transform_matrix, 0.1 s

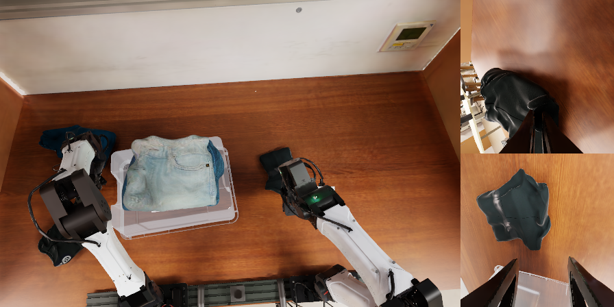R 265 -168 124, 36 0 -93, -93 -1 -36, 47. L 302 493 54, -48 53 -71, 51 -49 -71, 9. Camera 59 13 955, 38 -1 -92, -6 -100 -1
right matrix: 0.011 -0.932 0.363 0.265 -1.000 -0.011 0.002 -0.168 0.002 -0.363 -0.932 0.124; gripper: 0.047
left matrix: 0.715 0.513 -0.476 0.302 0.698 -0.486 0.525 0.493 0.038 -0.708 -0.706 0.054; gripper: 0.009

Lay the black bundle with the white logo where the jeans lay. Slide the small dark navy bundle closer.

right matrix: 0.012 -0.932 0.362 0.265 -1.000 -0.012 0.002 -0.168 0.003 -0.362 -0.932 0.124; gripper: 0.048
left matrix: 0.725 0.508 -0.465 0.307 0.688 -0.504 0.522 0.492 0.031 -0.698 -0.716 0.052; gripper: 0.000
